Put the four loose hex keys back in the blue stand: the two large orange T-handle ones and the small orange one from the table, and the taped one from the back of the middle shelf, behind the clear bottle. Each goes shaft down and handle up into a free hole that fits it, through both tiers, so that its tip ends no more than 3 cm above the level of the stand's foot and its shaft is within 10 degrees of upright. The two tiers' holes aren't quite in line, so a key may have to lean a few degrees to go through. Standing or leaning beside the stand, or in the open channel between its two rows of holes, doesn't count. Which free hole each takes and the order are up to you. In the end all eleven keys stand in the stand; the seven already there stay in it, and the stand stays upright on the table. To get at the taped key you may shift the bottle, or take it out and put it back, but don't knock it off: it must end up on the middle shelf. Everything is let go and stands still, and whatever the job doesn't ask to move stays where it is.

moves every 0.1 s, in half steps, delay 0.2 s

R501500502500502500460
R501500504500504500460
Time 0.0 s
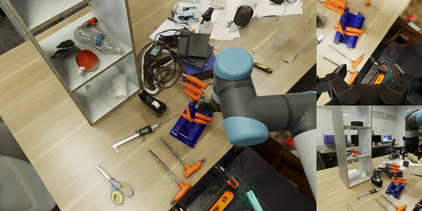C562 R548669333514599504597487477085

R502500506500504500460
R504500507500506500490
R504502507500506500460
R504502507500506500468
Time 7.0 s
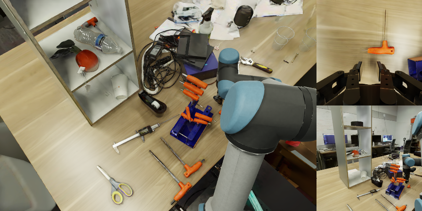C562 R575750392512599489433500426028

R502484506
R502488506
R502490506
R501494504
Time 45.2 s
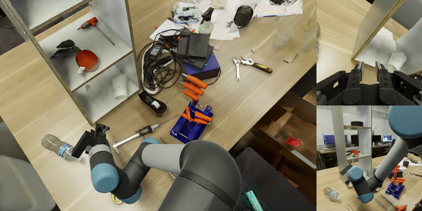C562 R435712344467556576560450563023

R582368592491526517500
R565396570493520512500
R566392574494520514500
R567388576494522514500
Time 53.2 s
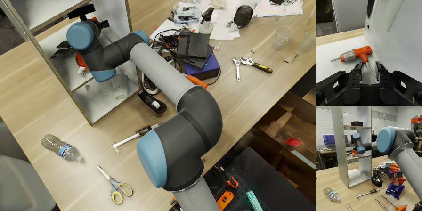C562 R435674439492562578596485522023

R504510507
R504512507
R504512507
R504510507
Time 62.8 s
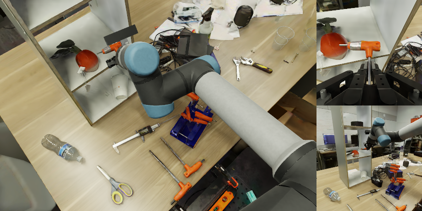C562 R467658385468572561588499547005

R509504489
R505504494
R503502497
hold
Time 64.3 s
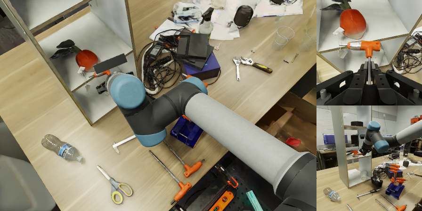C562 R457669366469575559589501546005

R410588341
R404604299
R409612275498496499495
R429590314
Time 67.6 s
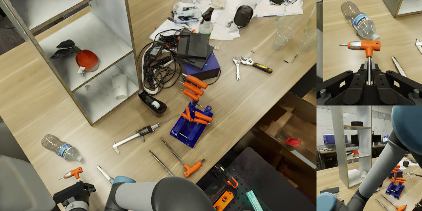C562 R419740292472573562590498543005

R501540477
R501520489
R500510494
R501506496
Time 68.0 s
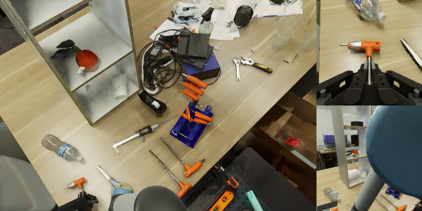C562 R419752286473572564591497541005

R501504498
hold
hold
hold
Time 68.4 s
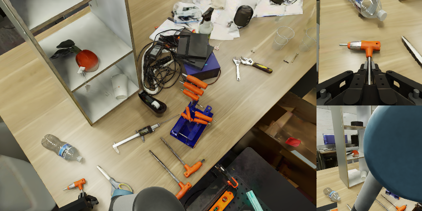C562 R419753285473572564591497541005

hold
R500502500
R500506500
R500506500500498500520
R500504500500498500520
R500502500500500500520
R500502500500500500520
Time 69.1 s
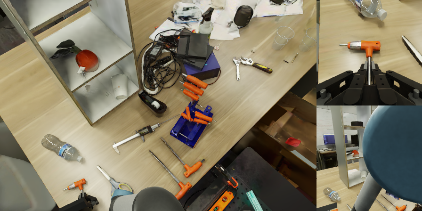C562 R419754285473572564591497541005

R501502502500500500514
hold
hold
hold
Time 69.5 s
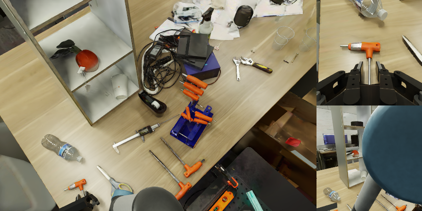C562 R419754285473572564591497542025

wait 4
R500476500
R500450500
R508422525505492494500
R513400550510484491500
R519390571516472483515
R524388585521462479515
R518412568518468482515
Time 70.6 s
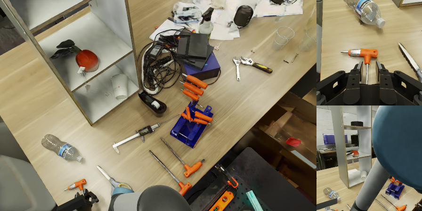C562 R419747288472571564590495544025

R513438548513476488515
R506462527508486493506
R502478514503492497500
R500486506
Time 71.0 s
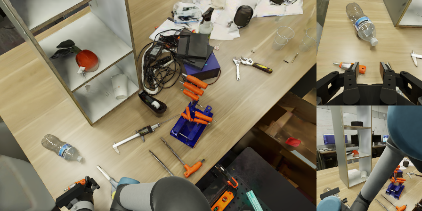C562 R422737296469569565582485555040

R501490502
R500492500
R500494500
hold
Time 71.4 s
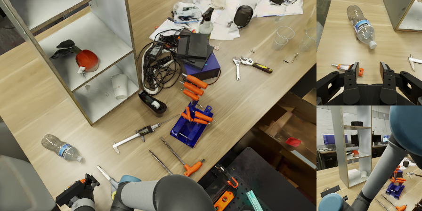C562 R422735298468569565580483557040

hold
hold
hold
hold
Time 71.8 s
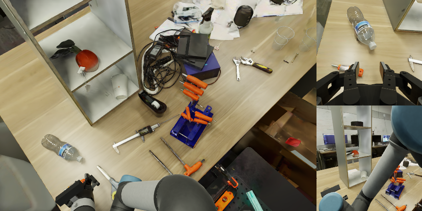C562 R422734298468569565580483557040

R498504501501498498500
R496506507505494494500
R490512516510486491500
R485518527516476485500
R482522539523468479500
R481526548529460472500
R481530554534456469500
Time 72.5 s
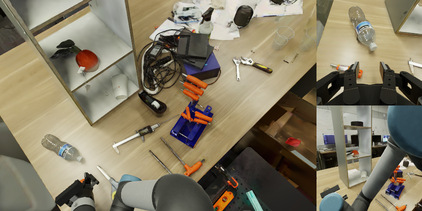C562 R421735299467568566577479560040

R481532556538454466500
R484532557538454466500
R487532554538456466500
R490530549534462469500
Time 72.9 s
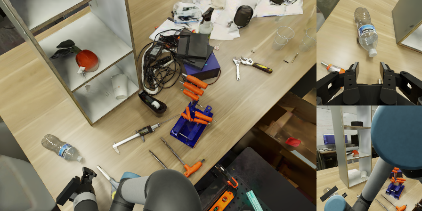C562 R419738305463563568562461569040

R492526542529468472500
R495520531523476479500
R496514522515484487500
R498508513510490493500
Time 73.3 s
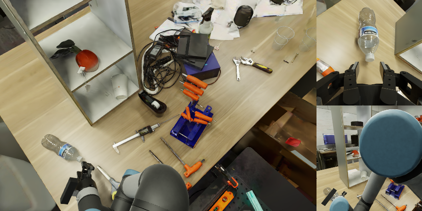C562 R417741311460558571544444571040

R498506507505496496500
R499504504
R499504502
hold
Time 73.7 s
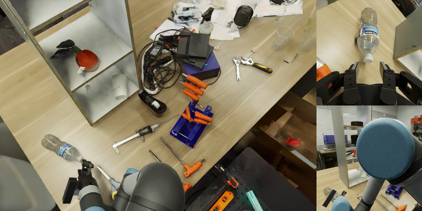C562 R417742313458556572538439570040

hold
hold
hold
hold
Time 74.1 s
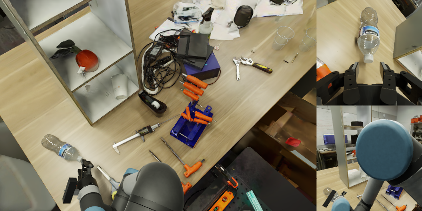C562 R417743313459556572537439569040

hold
R489516518
R466546552500502500500
R454562568
R458556561
R471540542
R482524524
R491512511
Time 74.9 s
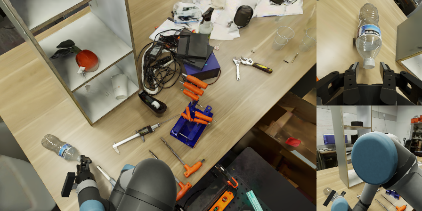C562 R413748320459556572538438569040

R495506504
R498504501
hold
hold
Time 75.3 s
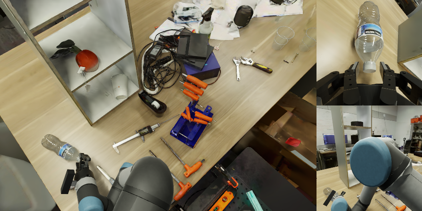C562 R411750322459556572538438569040

hold
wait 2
R500500500500502500460
R500500500500502500460
R500500500500502500460
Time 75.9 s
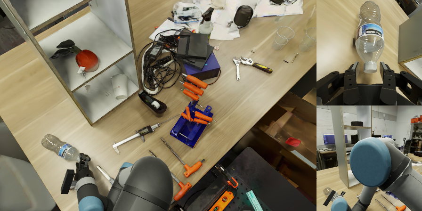C562 R411751322459556572538439569040

hold
R499498498500500500470
R499498498500500500476
R499498498500500500476
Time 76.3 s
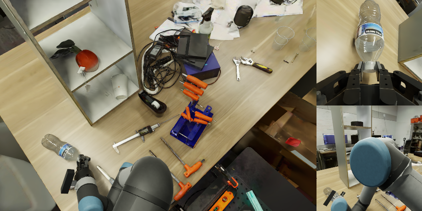C562 R411751322460556572538439569023

R499498498500500500476
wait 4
R531464505
R564430510
R594400515
R617378519
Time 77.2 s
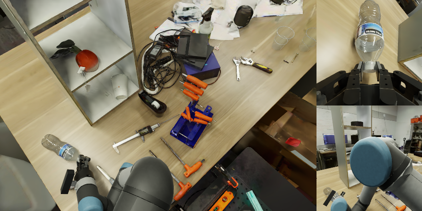C562 R412750322460556572538438569023

R627368520
R601396516
R603394517
R607392516
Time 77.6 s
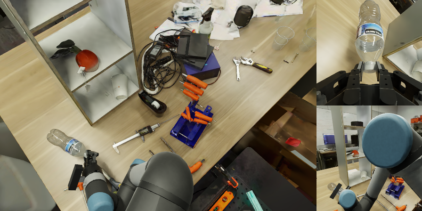C562 R424736324460556572538439569023

R618382519
R627372520
R601400516
R603398517
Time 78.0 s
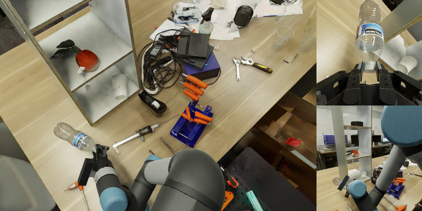C562 R437723325460556572538439569023

R607394516
R618384519
R627374518498500499490
R601402516
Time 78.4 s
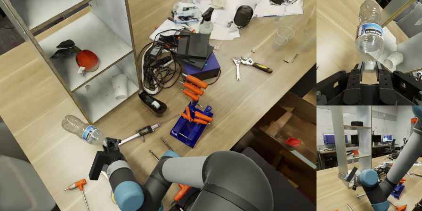C562 R450709327460556572538439569023

R603400515
R607396514
R618384517
R627374518
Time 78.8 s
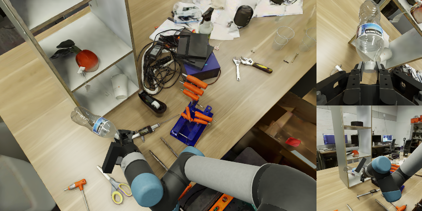C562 R463696329460557572538439569023

R600402514
R602400513
R607396514
R617386515
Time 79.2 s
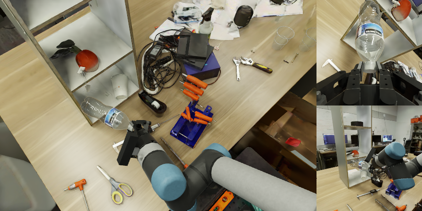C562 R476681331460557572538439569023

R626376516
R630370517498502501490
R602400513
R602396513
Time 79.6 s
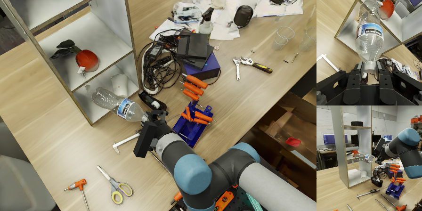C562 R489668333460557572538439570023

R605392514
R583414512
R559436509
R535462504
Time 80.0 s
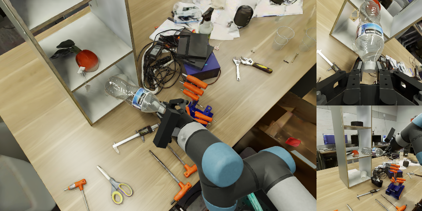C562 R502655335460558572539440570023

R518480503
R509490503
R505494503
R503496503
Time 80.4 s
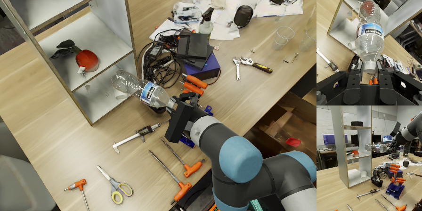C562 R508649335460558572539440570023

hold
hold
hold
hold
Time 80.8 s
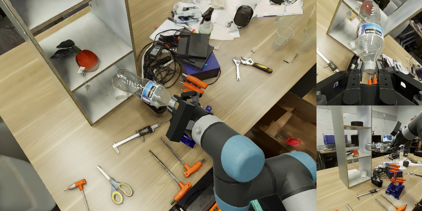C562 R508648336460557572539440570023

R495500506
R489494524
R476486551
R461478585
R443474622
R423478655
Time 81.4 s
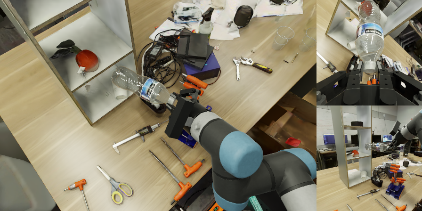C562 R507647338460557572539440570023

R402492682
R382512703502502499490
R364538714
R390538667
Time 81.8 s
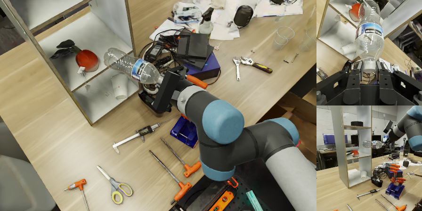C562 R499644356460557572539440570023

R381560666
R373580660
R363602661
R358618654
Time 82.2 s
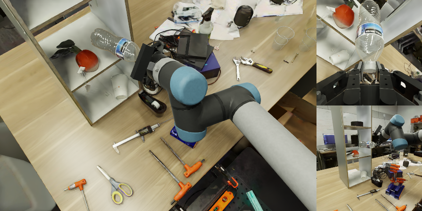C562 R485649379461557572539439569023

R367622634502500501490
R384614608
R412590577
R441562547
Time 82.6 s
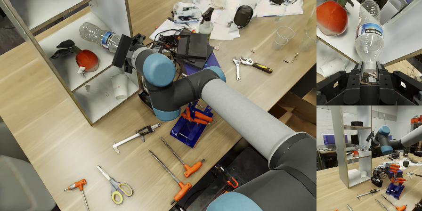C562 R469661397461557573540439569023

R466538525
R480522510
R489512503
R494506500
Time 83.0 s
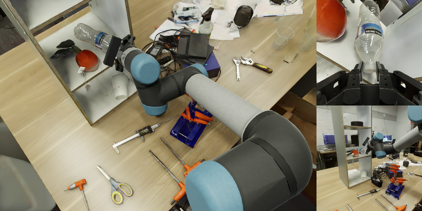C562 R461669405461556573540439568023

R495504497
R495504497
R498502499
hold
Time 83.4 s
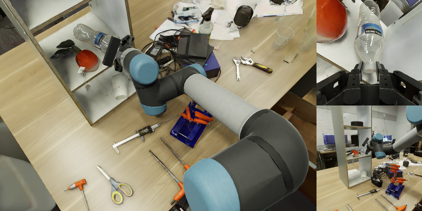C562 R460670405461556573540439568023

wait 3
R500504500
R500510500
R500510500500502500518
R502508499500502500518
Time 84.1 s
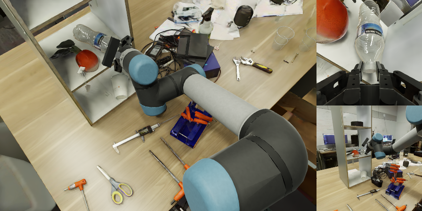C562 R460671405461556573540439568023

R502508499500500500518
R501506498499500498518
R501506498499500498517
R501506498
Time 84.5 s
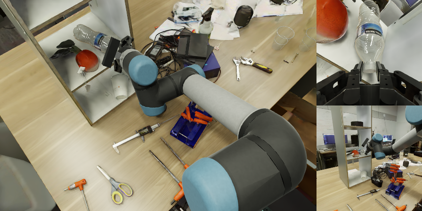C562 R460671405461555574540438568032

R501506498
R502504499
R500504500
hold
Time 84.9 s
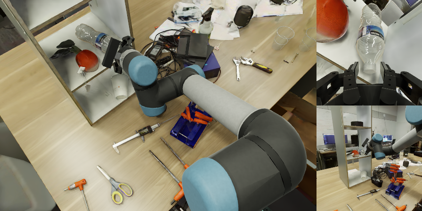C562 R460672405462556574540438568041

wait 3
R512482478
R522464456
R525430432498492494500
R524400413496484487500
